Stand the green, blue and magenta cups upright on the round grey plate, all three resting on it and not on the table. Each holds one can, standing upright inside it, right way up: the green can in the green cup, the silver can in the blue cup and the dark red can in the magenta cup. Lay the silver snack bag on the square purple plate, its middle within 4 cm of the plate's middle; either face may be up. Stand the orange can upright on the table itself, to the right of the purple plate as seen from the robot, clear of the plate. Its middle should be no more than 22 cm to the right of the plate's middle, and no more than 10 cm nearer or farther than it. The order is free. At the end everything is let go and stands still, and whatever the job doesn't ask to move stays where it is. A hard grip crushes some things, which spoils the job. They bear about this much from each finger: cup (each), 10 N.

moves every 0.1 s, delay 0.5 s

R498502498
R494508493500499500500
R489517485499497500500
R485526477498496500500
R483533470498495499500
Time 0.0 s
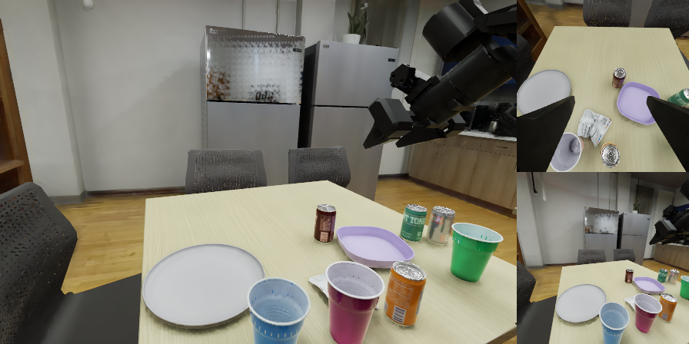C515 R559519368468567566591502542086

R483538465499494499500
R484543462499493499500
R487546460499493499500
R491547460499494499500
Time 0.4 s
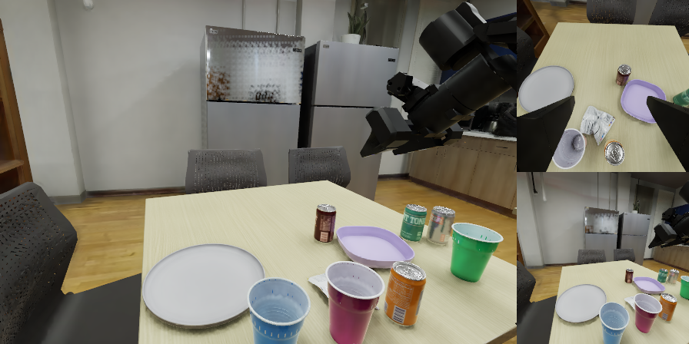C515 R555525363465569564589503546086

R494547461500494499500
R498544464500494500500
R501540469500494500500
R502534475500495500500
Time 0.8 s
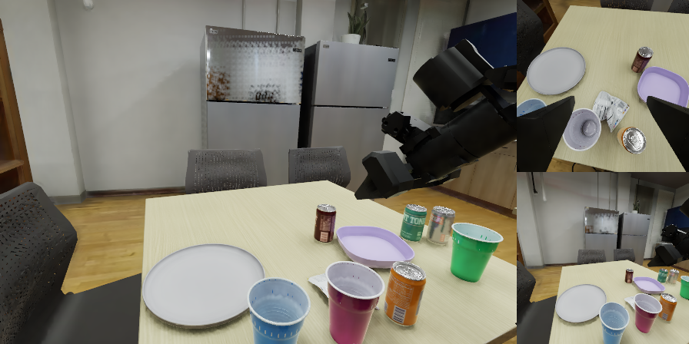C515 R549542347461570559584502554086

R502525482500497499500
R502514489
R501505496
hold
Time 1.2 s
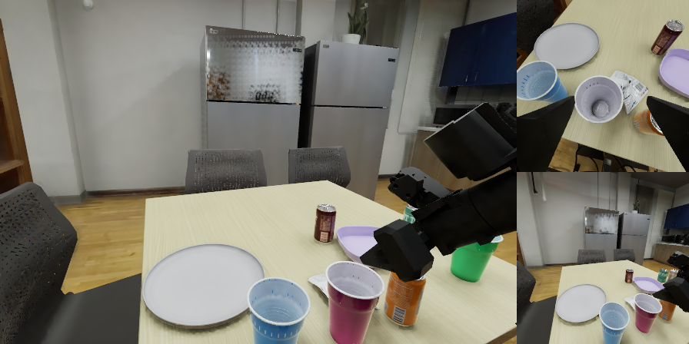C515 R548558334457571556580501560086

hold
hold
hold
R499505502
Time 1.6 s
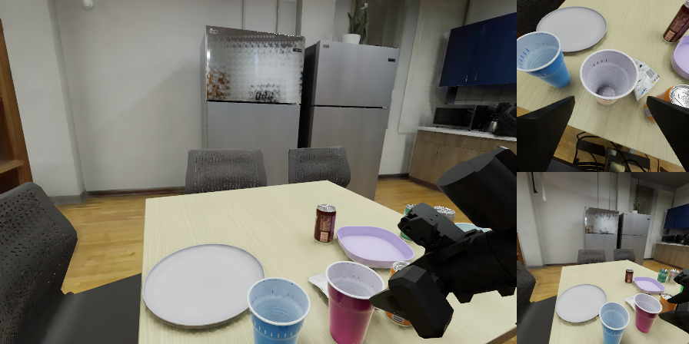C515 R549566328456571554578500563086

R497511504
R496514505
R496511504
R497511504
R496511505
R495512506
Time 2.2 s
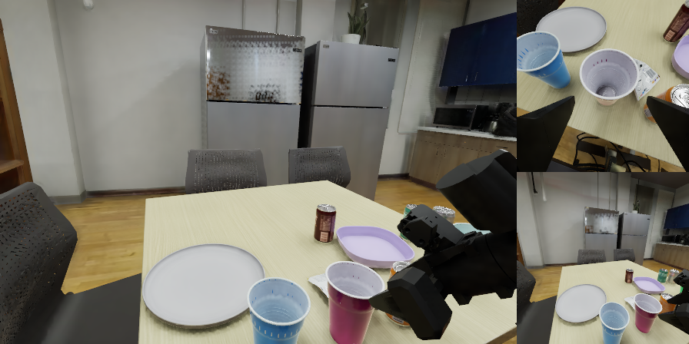C515 R549568328456571555578500563086

R496511505
R496509505
R496507505
R496507505
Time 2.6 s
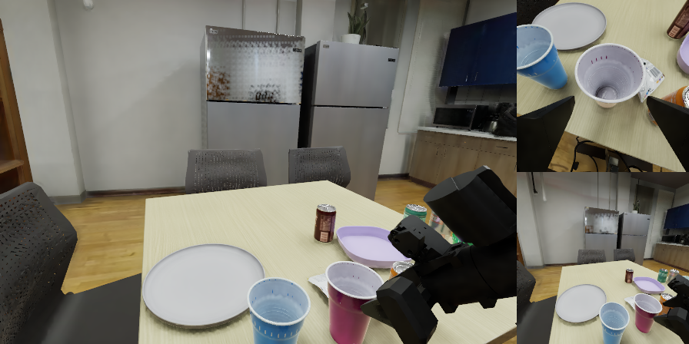C515 R547572330456571555578501562086

R497507504500500501500
R497506503
R498506503
R498504503
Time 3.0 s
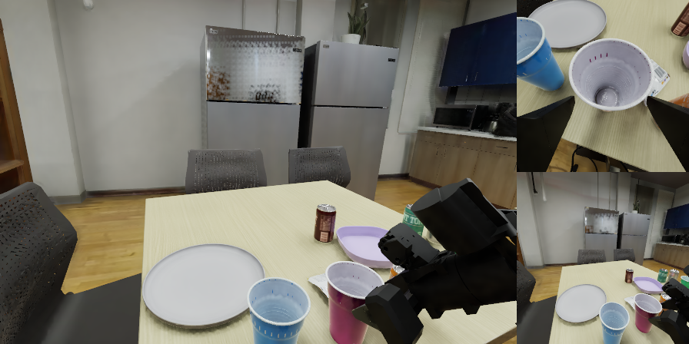C515 R545576333456571555578501562086

R498504502
R498504503
R498503503
R498503502
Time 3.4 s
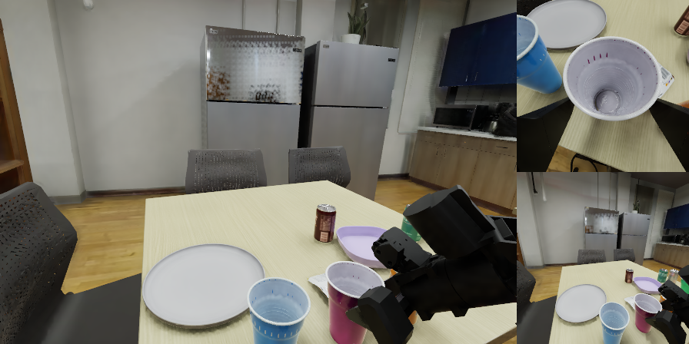C515 R544579334455571555578501562086

R498503502
R497503503
R498504503
R498503503
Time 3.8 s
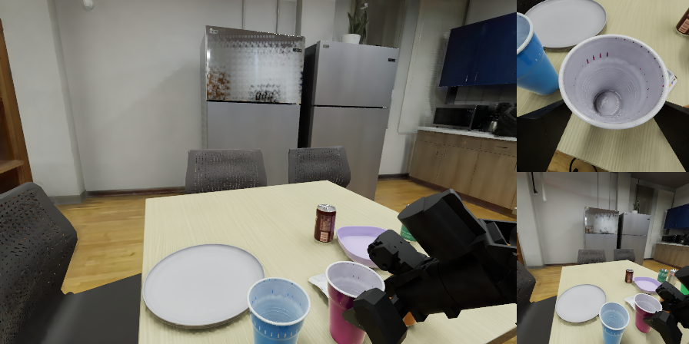C515 R543580335455571555578501562086

R498503503
R497503502
R498503502
R498502502
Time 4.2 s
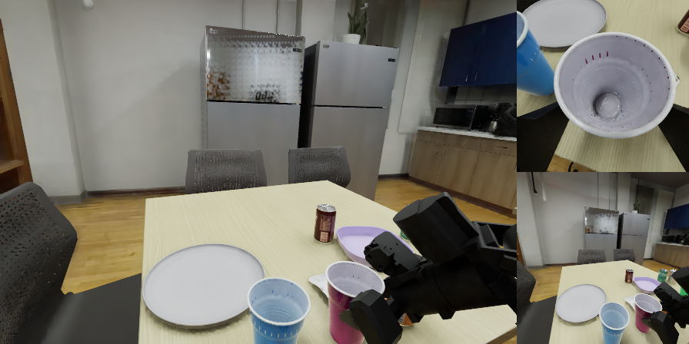C515 R543581336455571555578501562086

hold
hold
hold
hold
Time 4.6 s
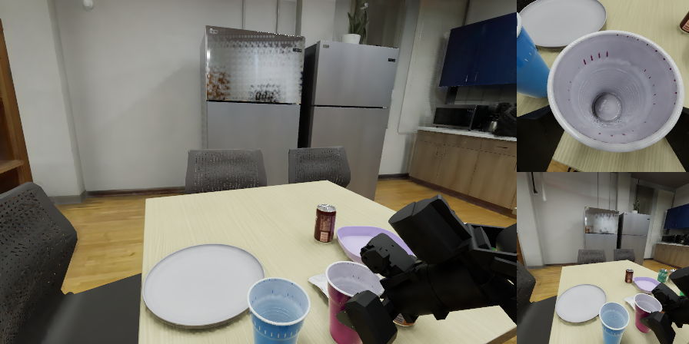C515 R542583337455571555578501562086

R500500500500500500488
R500500500501500500488
hold
hold
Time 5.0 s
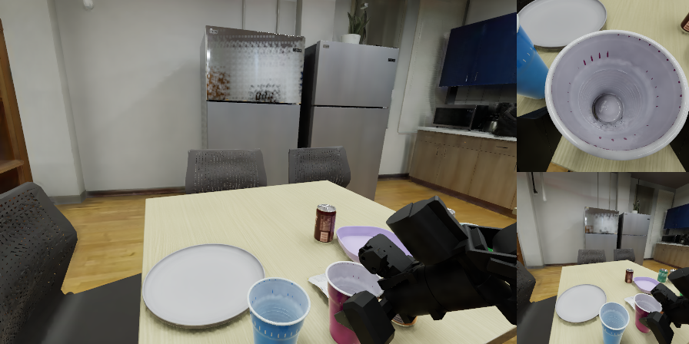C515 R541583337455571555578501562086

hold
hold
R500489500
R500478500
R488464506500498500500
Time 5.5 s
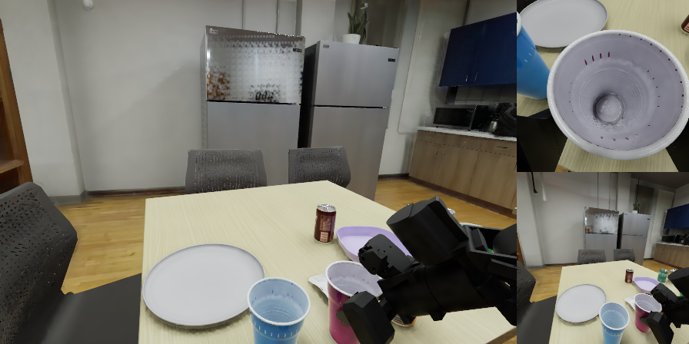C515 R541583337455570555578501563074

R478457511
R471455514501497500500
R468458514500496501500
R468459515
R468459515500497500500
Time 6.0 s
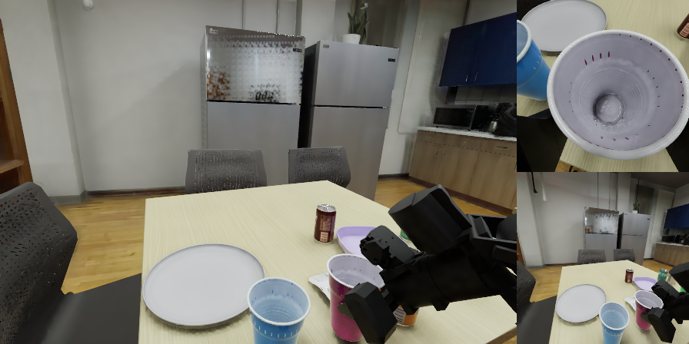C515 R541578338455571555578501563074

R481475509
R493491503
hold
hold
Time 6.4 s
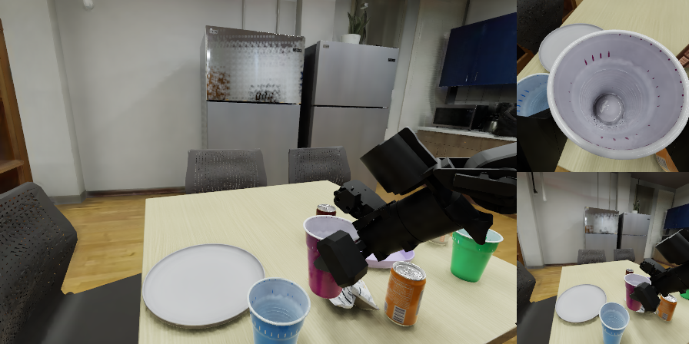C515 R530561343453571553575501566074

hold
hold
R497500501
R488498504500498500500
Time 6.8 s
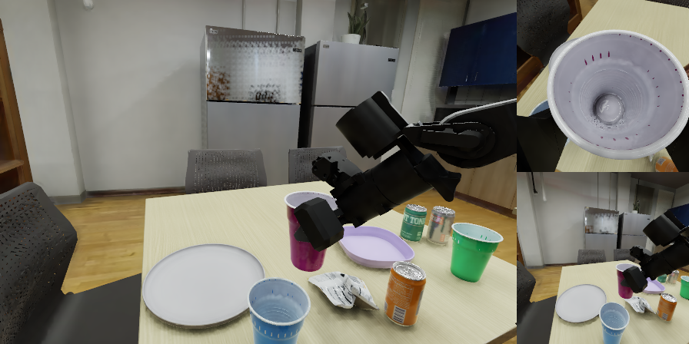C515 R523553346452571552574501567074

R474496509500496500500
R461495512501495501500
R451498514501493501500
R444503516500491500500
R438507517500490500500
R435513516501490500500
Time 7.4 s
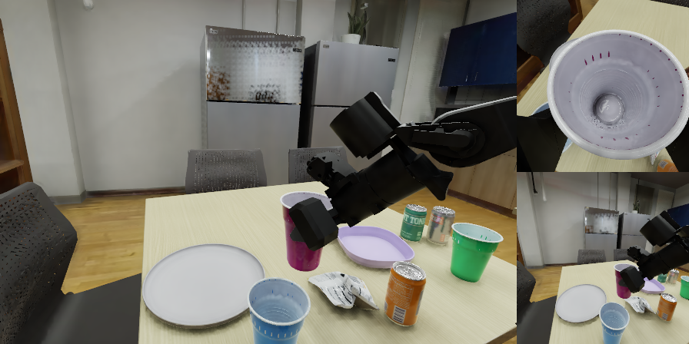C515 R520553347452571551573501568074

R435520513501491500500
R438525511501491501500
R443527508501491501500
R451528506501492500500
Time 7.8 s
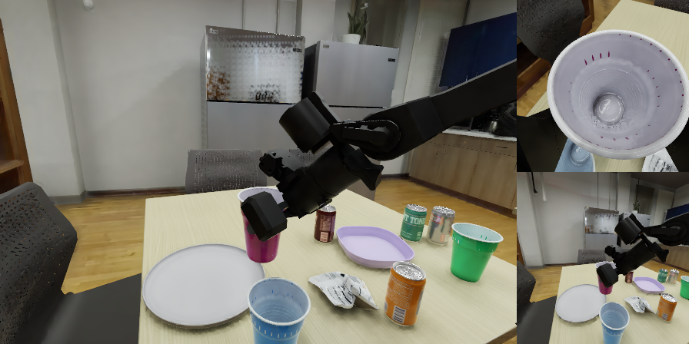C515 R500554353446571546566501576074

R460525503500493500500
R471520501500495501500
R483512500500497501500
R493505500
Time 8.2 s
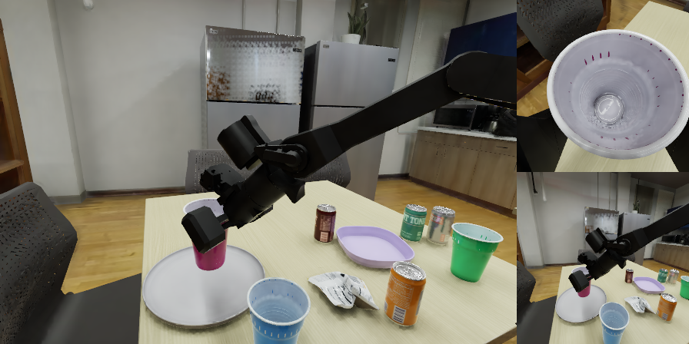C515 R473565359440570538554500584074

R498500500
hold
hold
hold
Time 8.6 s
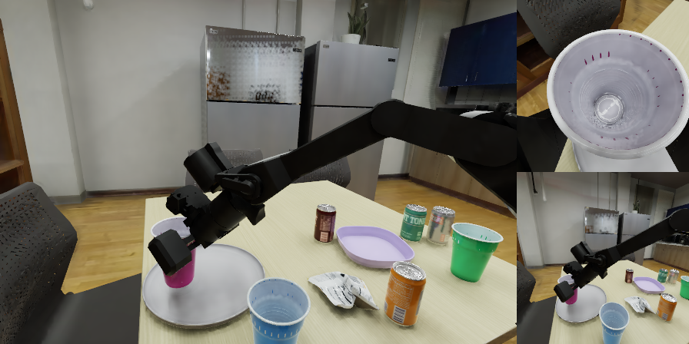C515 R461574359437570533548501588074

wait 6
R500501501
R500504499
R500504500
R500505500
R500506500
R500506500
R500506500
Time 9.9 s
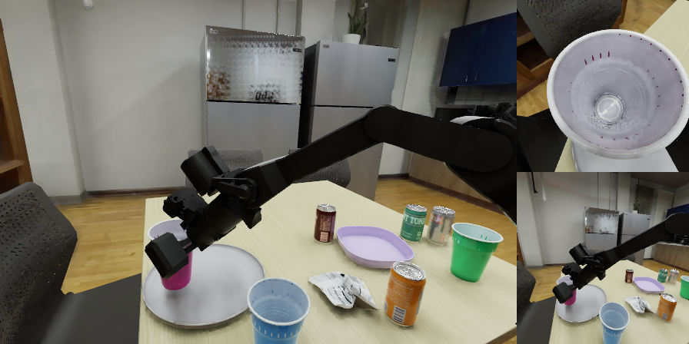C515 R460574360437570533547501588074

R500506500
R500504500
R500503500
R500504500
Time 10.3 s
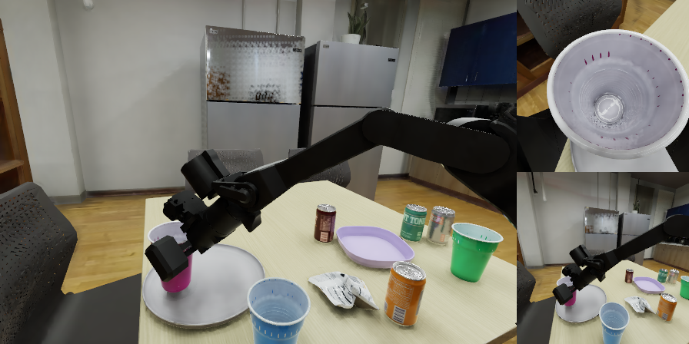C515 R460576360437570533547501588074

R500505500
R500506499
R501506499
R501506500
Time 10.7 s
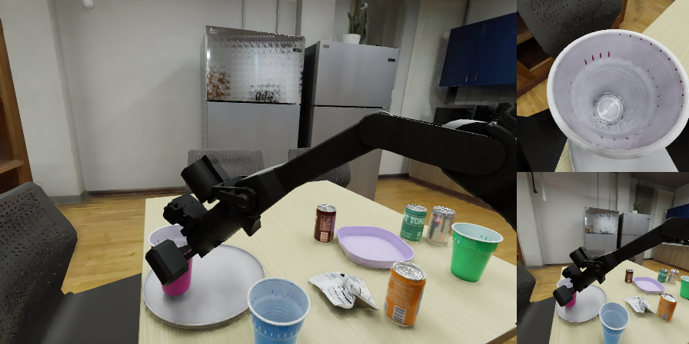C515 R460578360437570533547501588074

R500506500
R500506500
R501504500
hold
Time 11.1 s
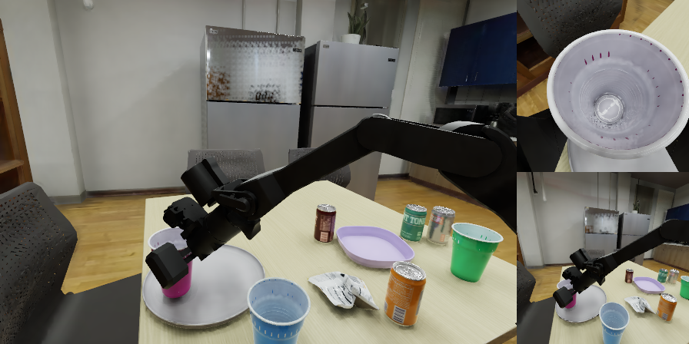C515 R460579359437570533547501588074

hold
hold
hold
hold
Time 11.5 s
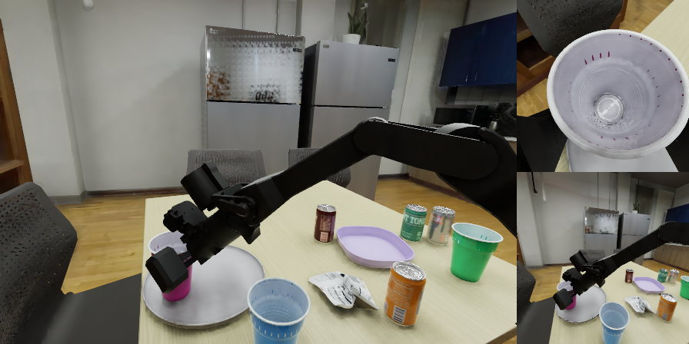C515 R460581359437570533547501588074

hold
hold
hold
R499500500500500500512
R500501500500500500512
R500499500500500500507
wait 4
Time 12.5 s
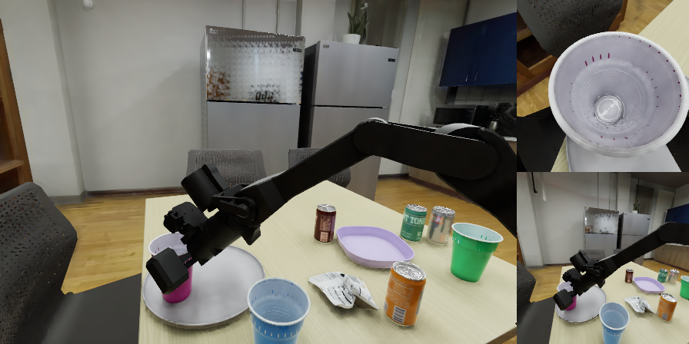C515 R460581359437570533547501588084

R507493496
R514486492
R522478491
R525474490
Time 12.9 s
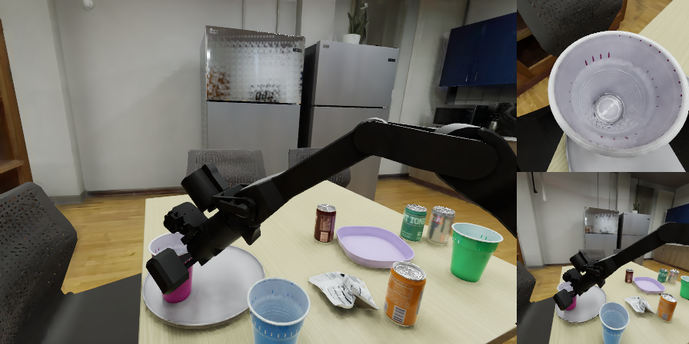C515 R460581359437570533547501588085

R524470500500502500500
R522469509500504499500
R519469518500505499500
R517469522500505500500
R509481514500503501500
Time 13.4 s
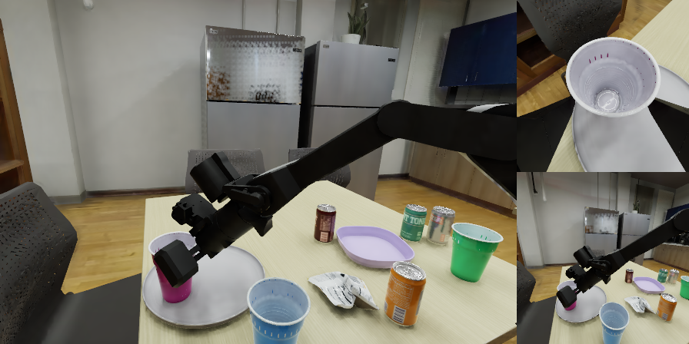C515 R467573356437570533547501588085

R504494505
hold
hold
hold
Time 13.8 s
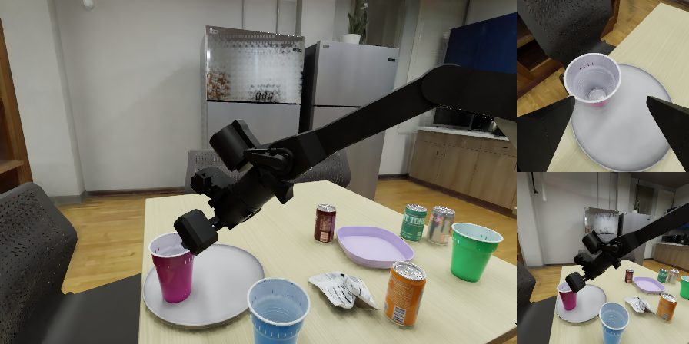C515 R474562361439571536552501586085

hold
hold
R506502509500503500500
R524504533501508500500
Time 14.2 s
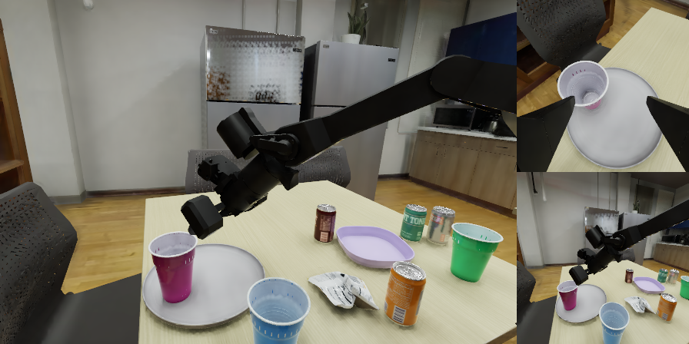C515 R476559363439570538553501585085

R550507563501516501500
R576508584502522502500
R598510590502527503500
R612511584503528502500
R618510572503528502500
R611509554503525502500
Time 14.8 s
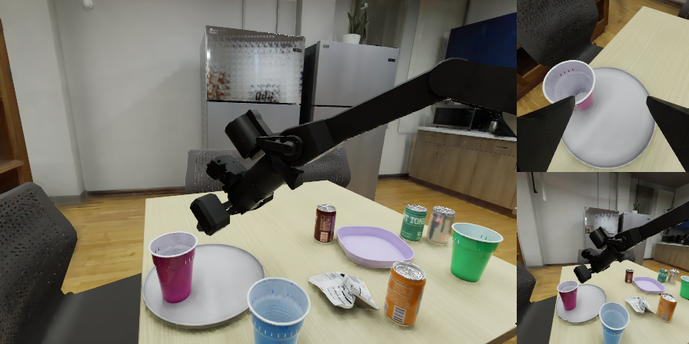C515 R482560371442570542559501581085

R591507536502520501500
R556504518502512500500
R523501507501505500500
R504499501
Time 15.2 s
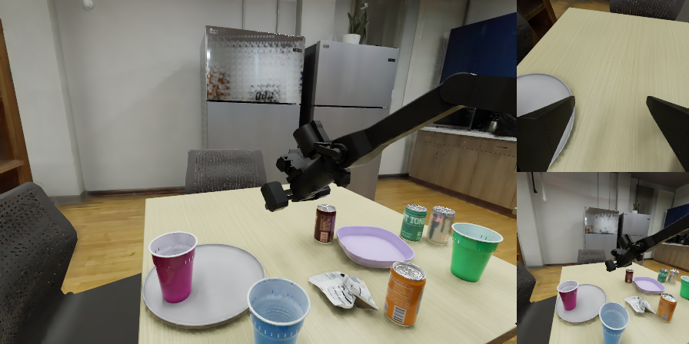C515 R527565408462566565587500550085

hold
hold
hold
R499503502500500500495
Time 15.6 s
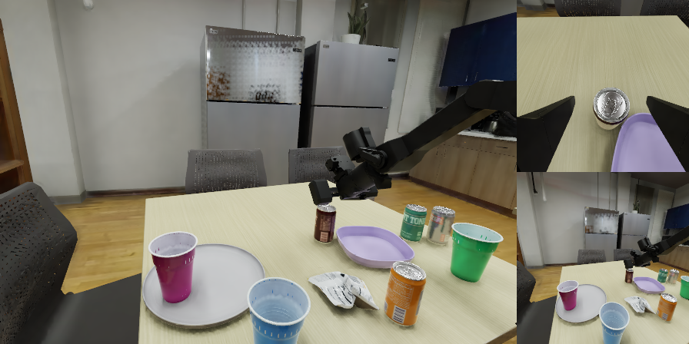C515 R553567418475564573595500532085

R499507503500500500495
R499508503
R500507503
R499507502
R499507502
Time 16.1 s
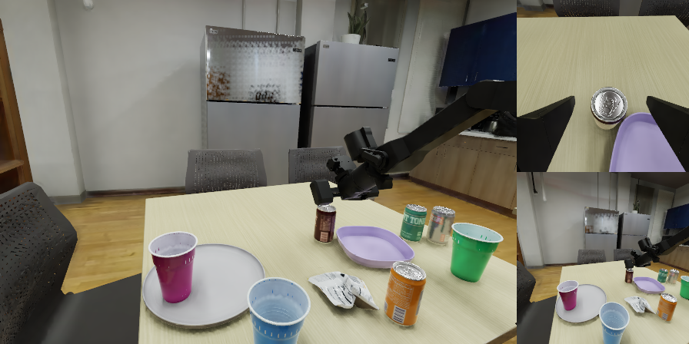C515 R552567418475564573595500532083

R499505502
R500504502
R500504502
R500504502
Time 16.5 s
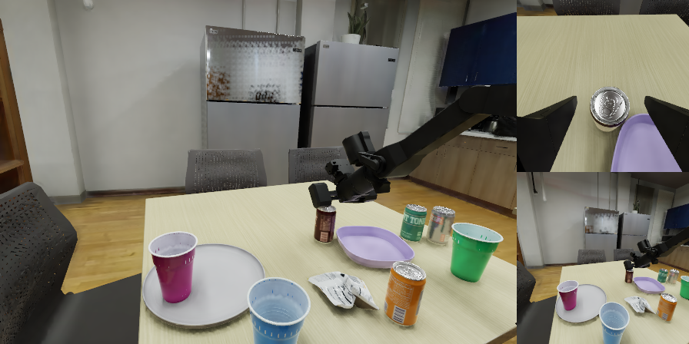C515 R552569419475564573595500532080

R500503502
R500504502
R500504502
R500504502
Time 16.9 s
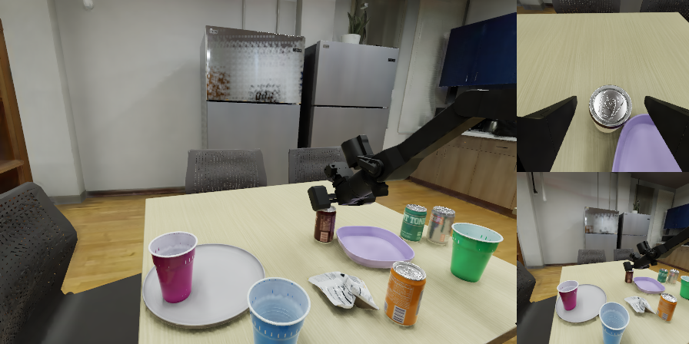C515 R552571420475564573595500533080

R500504502
R500505502
R499504502
R500503502
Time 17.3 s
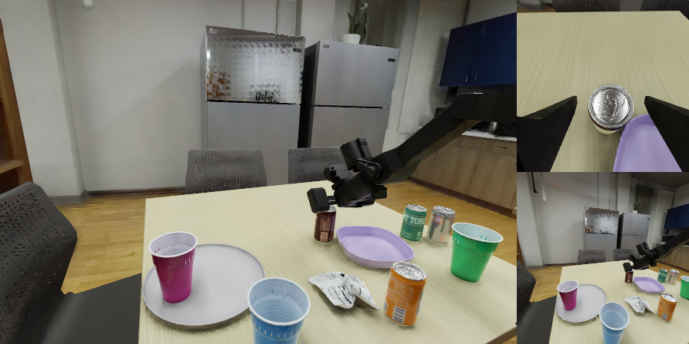C515 R552573420475564573595500533080

hold
hold
hold
hold
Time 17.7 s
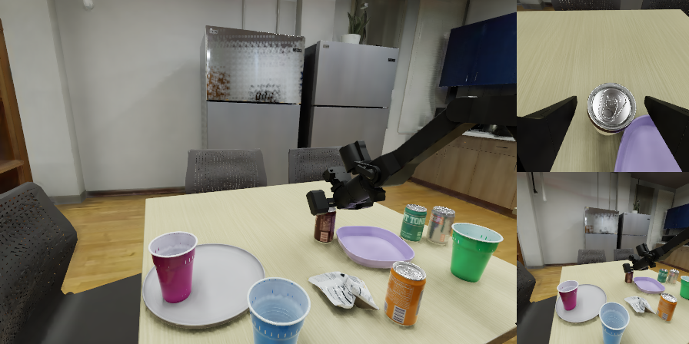C515 R551575421475564573595500533080

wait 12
R500500500500500500468
R500500500500500500468
R501500500500500500482
R500501500500500500495
R500500500500500500495
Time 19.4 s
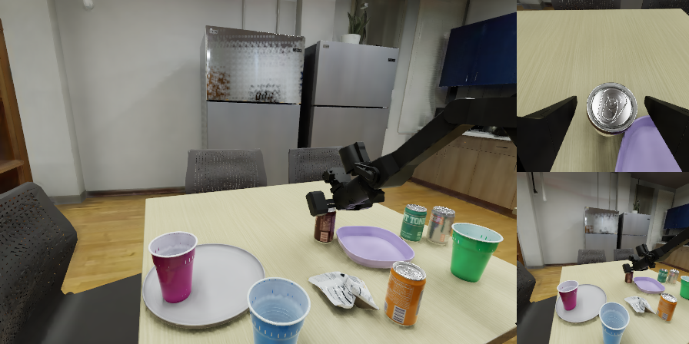C515 R551575421475564573595500533080

R500500500500500500495
R500488500500500500505
R499476500
R494463499501499501500
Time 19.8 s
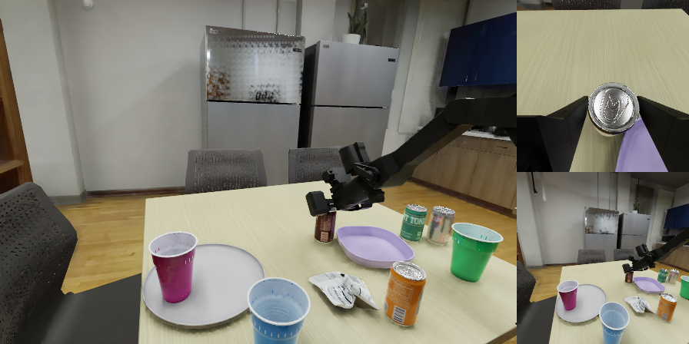C515 R551575421475564573595500533054

R488456498501498501500
R483455496501496500500
R482454496501496500500
R489472497
R496489499
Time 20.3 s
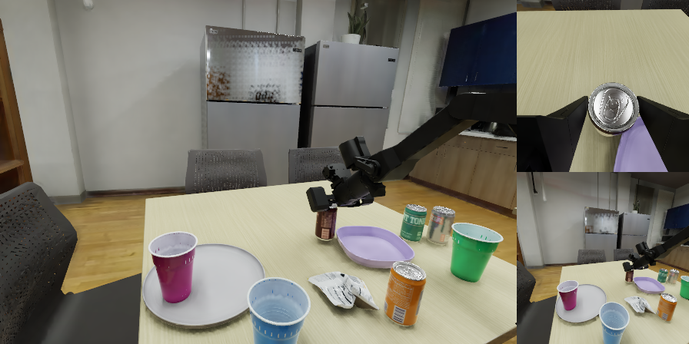C515 R551569421475565572594500533054

hold
hold
hold
hold
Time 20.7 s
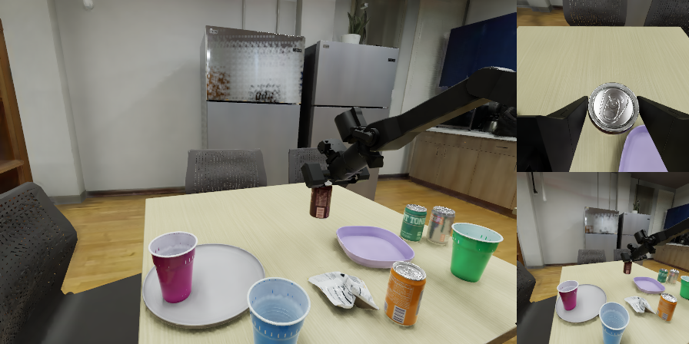C515 R545554420472564571593500537054

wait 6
R492499499500499500500
R469494494500494500500
R440489485500488500500
R415484472500483500500
R397481457500479500500
R389479442500476500500
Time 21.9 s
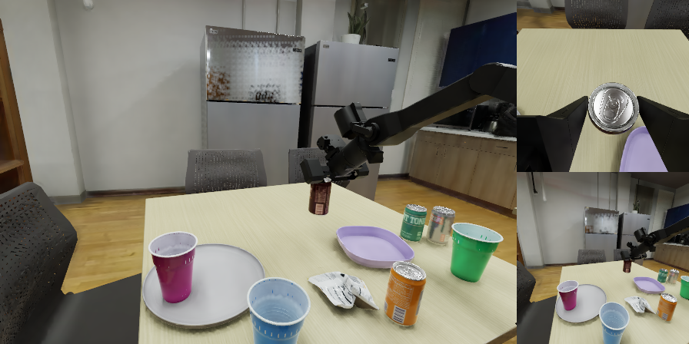C515 R544553420471564571593500537054

R390478428500475500500
R398480417500476500500
R412481414500478500500
R430484420500481500500
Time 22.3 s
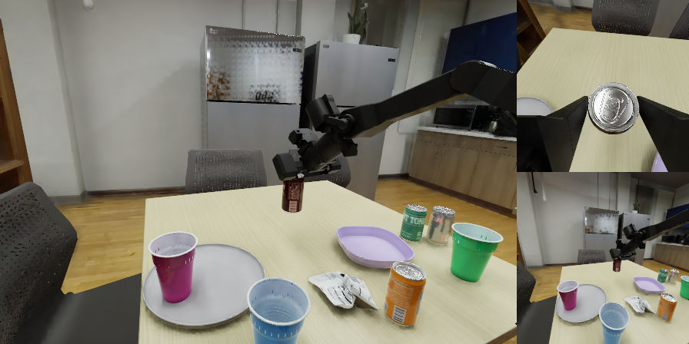C515 R513547410457564564583500556054

R451488435500485500500
R473493460500491500500
R490498485500497500500
R499500498
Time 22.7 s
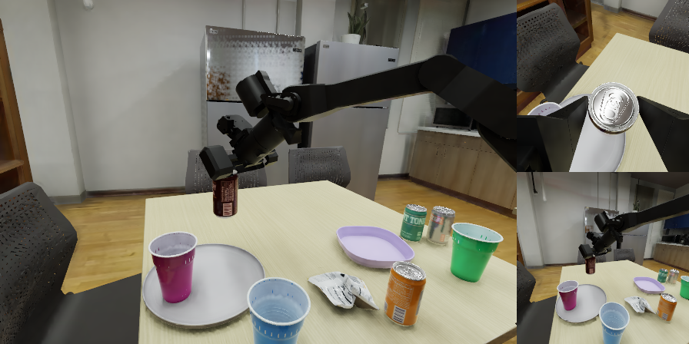C515 R476540383439564548562500578054

hold
hold
hold
hold
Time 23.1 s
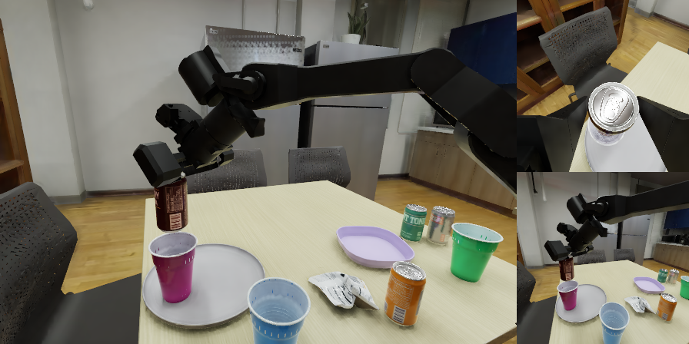C515 R458536360432564536546500589054

R500507500
R499512499
R499515500
R500512500
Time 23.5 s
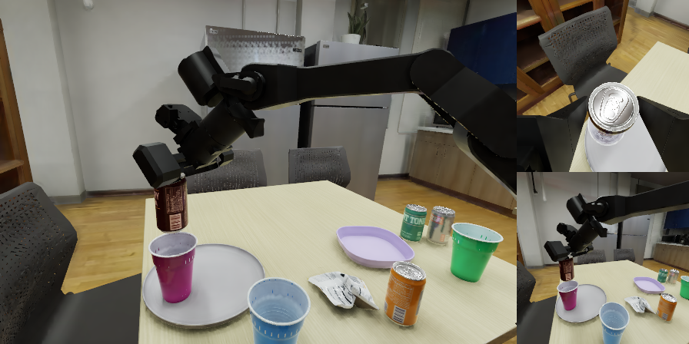C515 R458536360432564536547500588054

R500511501
R499513500
R499514500
R500512499
R500512500
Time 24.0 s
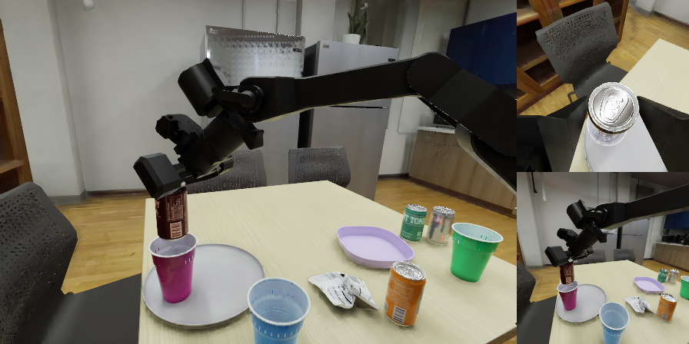C515 R458541360432564536547500588054

R500514500
R500515501
R500512500
R500512500
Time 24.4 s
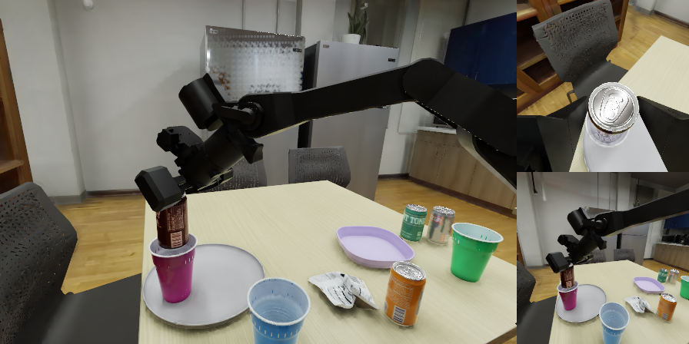C515 R458546360432564536547500588054

R499513500
R499515501
R500514500
R500512500
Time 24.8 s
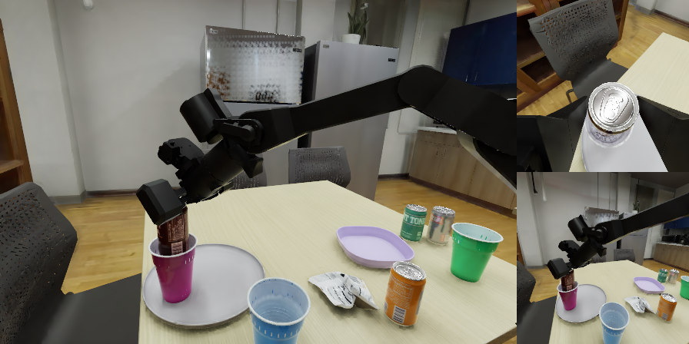C515 R458551360432564536547500588054

R500511500
R500510500
R499509500
R500508500
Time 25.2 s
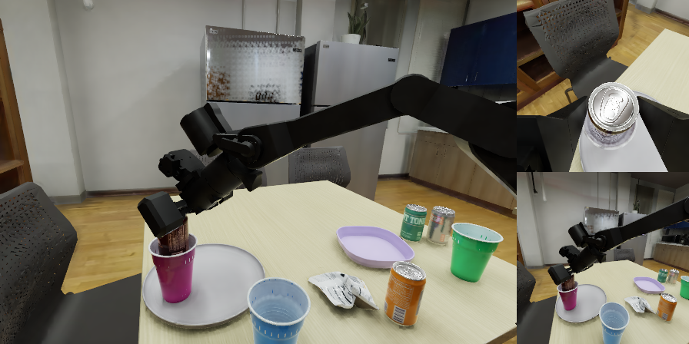C515 R458557360432564536547500588054

R500507500
R500505500
R499505500
R499505500
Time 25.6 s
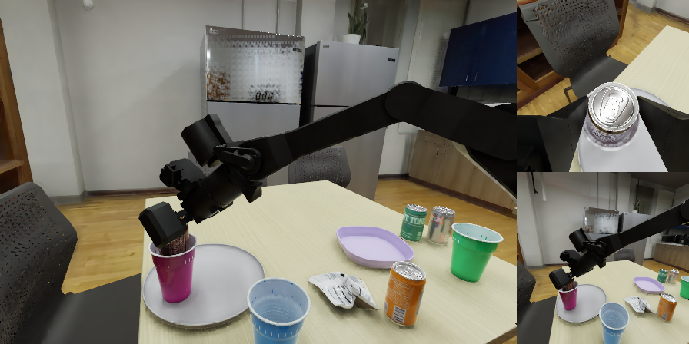C515 R458560360432564536547500588054

R500506500
R500505499
R500505500
R500505500
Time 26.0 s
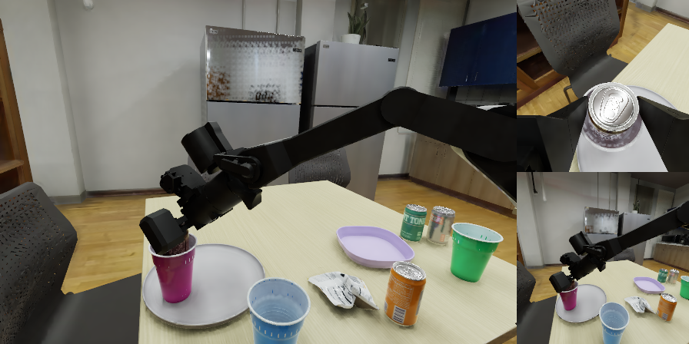C515 R458563360432564536547500588054

R500505500
R500505499
R500505500
R499505500
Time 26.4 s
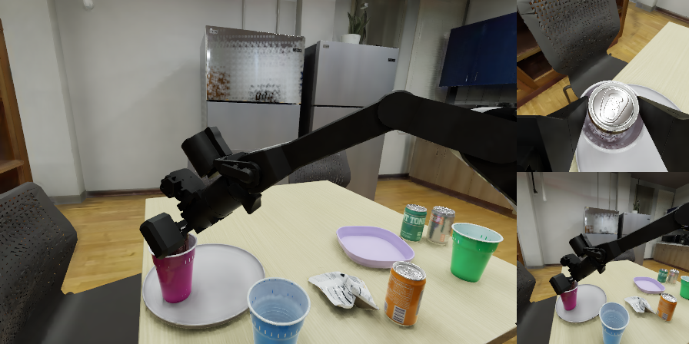C515 R458565360432564536547500588054

R500506500
R500504499
R500503499
hold
